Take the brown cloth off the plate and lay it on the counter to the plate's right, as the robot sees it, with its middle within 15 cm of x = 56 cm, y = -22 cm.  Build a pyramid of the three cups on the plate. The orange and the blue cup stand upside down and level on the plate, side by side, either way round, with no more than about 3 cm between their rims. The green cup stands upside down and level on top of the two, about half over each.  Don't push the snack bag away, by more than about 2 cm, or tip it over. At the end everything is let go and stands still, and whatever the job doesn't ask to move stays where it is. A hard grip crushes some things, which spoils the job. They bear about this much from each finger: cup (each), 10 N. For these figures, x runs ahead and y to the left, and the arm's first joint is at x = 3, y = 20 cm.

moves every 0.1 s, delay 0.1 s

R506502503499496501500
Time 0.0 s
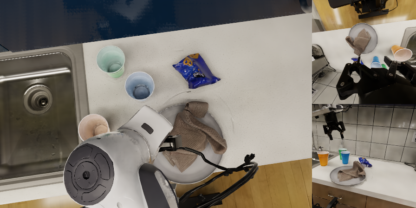C579 R497665258523596516403524494087e515554143

R513504507499492503500
R529512515497481506500
R542519521495473509500
R551530525493468510500
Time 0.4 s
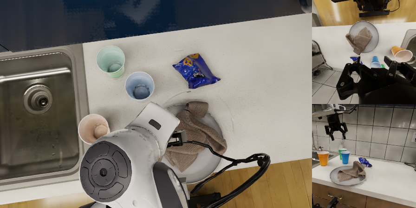C579 R501667261518597517404521484087e516554145

R554537527492466510500
R550547527491467508500
R546553529491468507500
R538558529492472506500
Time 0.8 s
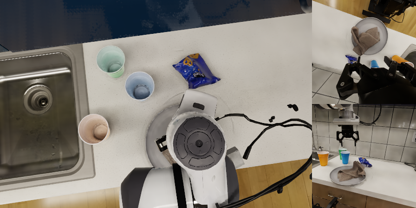C579 R517677266504599512413509452087e519555155

R532561529493475505500
R523551524495482503500
R516539520497487502500
R508521516499493502500
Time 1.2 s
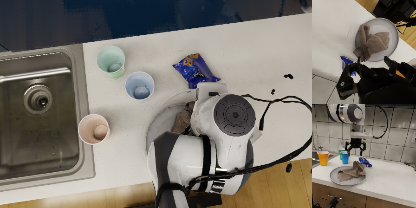C579 R527694271497600505426502433087e520559172

R503508512500496502500
R501499509
R501496507
R501497506
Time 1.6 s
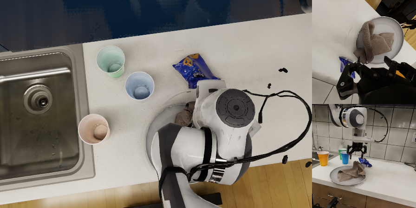C579 R528699273497600504429501430087e521562178

R501497505
R501498504
R500499502
hold
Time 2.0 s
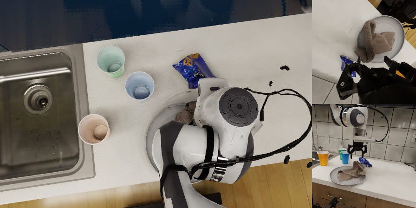C579 R529698274496600505429501430087e521562178

hold
R499501499
hold
hold
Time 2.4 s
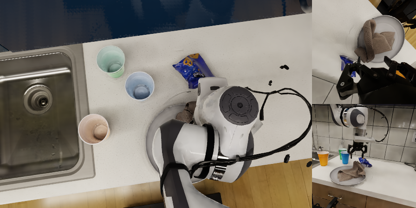C579 R528698275495600505429500429087e521562178

hold
hold
hold
R499506501500498500500
R499513502500496500500
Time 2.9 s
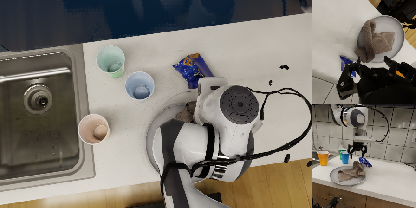C579 R529698275495600504429500429087e521562179

R499525502500496500500
R500536504500497499500
R501540505
R501541506
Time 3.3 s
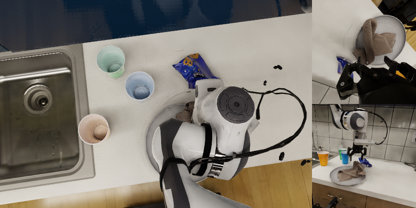C579 R528704274495600502432498427087e521564182

R501532506
R501523506
R501512506503500500460
R501505506503500500460
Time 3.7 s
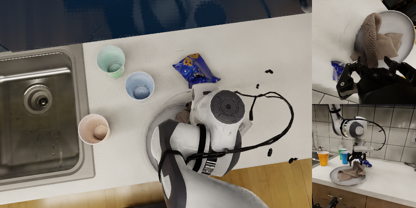C579 R528714274495600502432498427086e521568189

R501501505503500500460
R502500505503500499460
R501500504503500499460
R501500504503500499460
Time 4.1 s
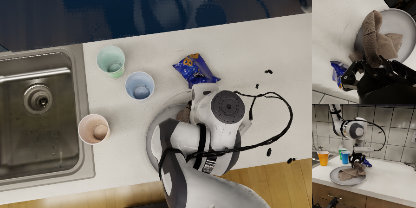C579 R528715274495600502432498427054e521569190

R501501502502500499460
R500501500501500500460
R500502498500500500460
R500502497
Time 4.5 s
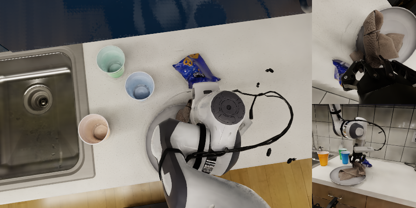C579 R528714276495600504432500427053e521569190

R500502497
R500502497
R500502497
R500493497
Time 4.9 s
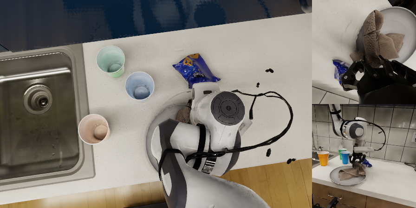C579 R528714276495600505432500427053e521569190

R500483497
R500464498
R500444497
R507426497499500500460
R516415498499500499460
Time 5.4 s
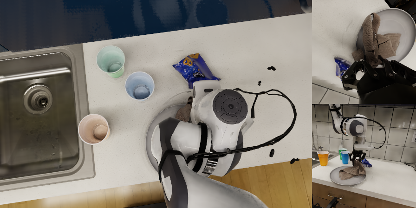C579 R528708276494600505432500426050e521566186

R535415500499501498460
R550420501499501498460
R565441503
R574460505
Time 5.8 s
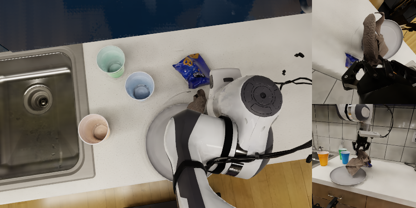C579 R536687277494600506432500427049e523561175

R582478508
R587488511
R591494515
R592496518
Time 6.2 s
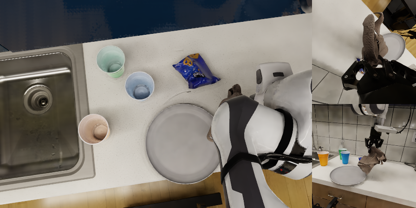C579 R560680278495600506432501427049e528561175

R586498519
R580499520
R569514519
R561528519
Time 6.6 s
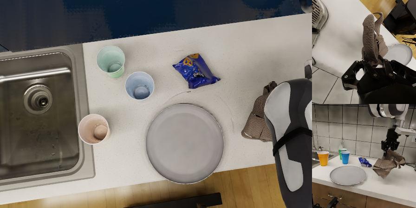C579 R586682281496600506432502427049e535567183

R552542517
R547549516
R541546517
R537539517
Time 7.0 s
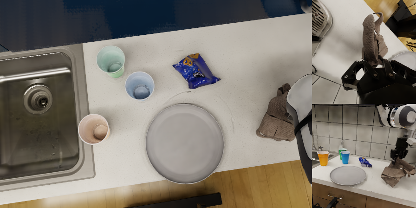C579 R601695282495600504432499427049e543575192

R532532517
R529527517
R523519516
R519515514
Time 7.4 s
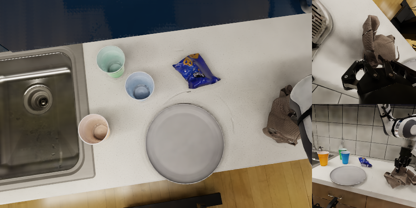C579 R609707284495600504432499426049e549584199

R512511510
R508508507
R505501508
R505495509
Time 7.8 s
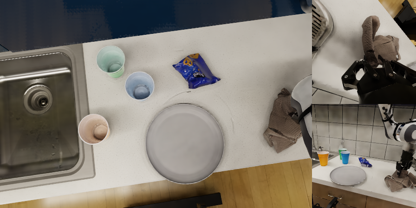C579 R612712285495600503432499426049e551588201

R504493509
R504494507
R502497504
hold
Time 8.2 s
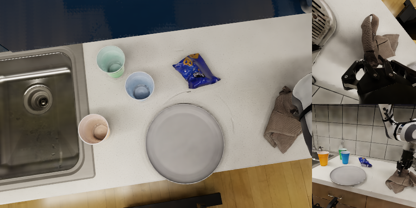C579 R613711287496600505432501426049e551589201

hold
R499500498
R499499498
R499499498
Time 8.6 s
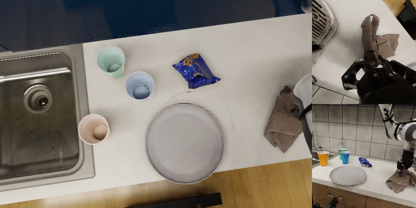C579 R613711288496600504432500426049e552589202

hold
hold
hold
R499499500500500500538
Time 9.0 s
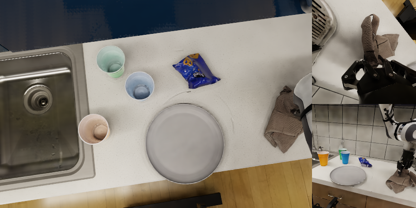C579 R613711287495600504432500426049e552589202

R499498500500500500538
R500498500500500500538
R500498499500500500531
R500489499500500500521
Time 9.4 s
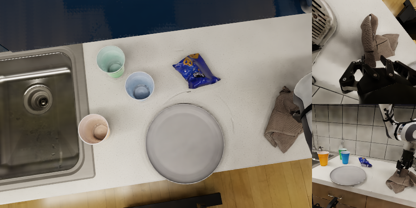C579 R613710287495600504432500426070e552589201

R500480499500500500512
R499459499
R499442498
R494430495499499499500
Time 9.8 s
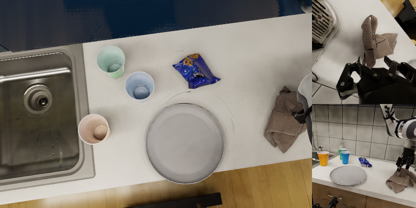C579 R613705288494600505433500426087e551587200

R489426492498498497500
R467432486494494493500
R446440482492490490500
R424452478490486487500
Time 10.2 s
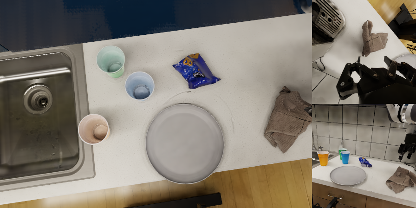C579 R609684288496600503436500423087e546578194

R413461474490484485500
R410469469490483484500
R411475466491482483500
R412481465492482482500
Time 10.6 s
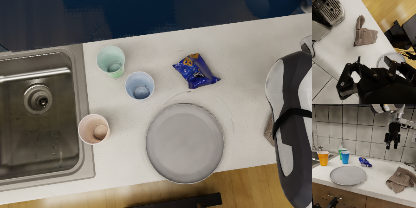C579 R585671285510599493451499413087e533568185

R413485465493481482500
R413491466495481482500
R413493470496480481500
R413496471497480481500
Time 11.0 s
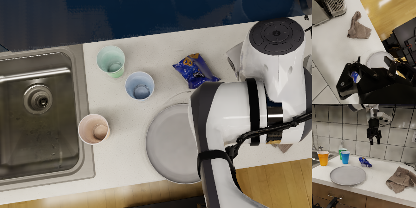C579 R558667279529595489469498405087e523561176

R415498471498480481500
R417499472499480481500
R418499473500480481500
R419499475502480481500
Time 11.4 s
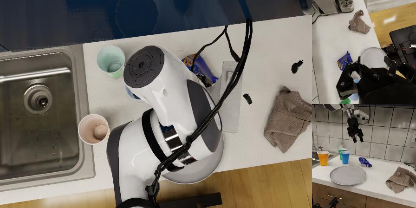C579 R530667272548588493489498401087e516559170

R419499477502480481500
R419500478503480481500
R418501480504480481500
R417504483505480481500
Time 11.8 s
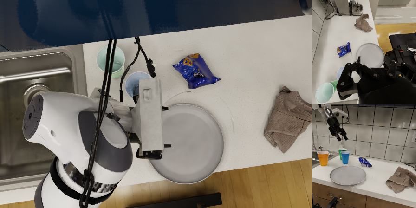C579 R503666265564577505510498400087e509559168

R416506486506480481500
R414507489507480482500
R411508491507480482500
R410512492508480483500
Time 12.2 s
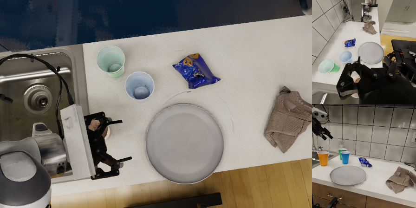C579 R478666258574563523530499405087e500561170

R409516493508481483500
R413533493509482485500
R416547494509483486500
R424565495508485488500
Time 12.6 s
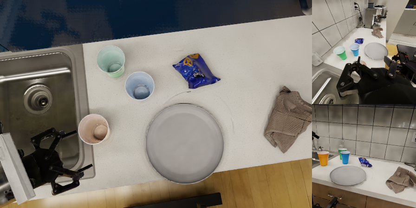C579 R453669254577548543549499413087e486569177

R431577495508486489500
R450582500507490492500
R467582504506494494500
R490573514504497497500
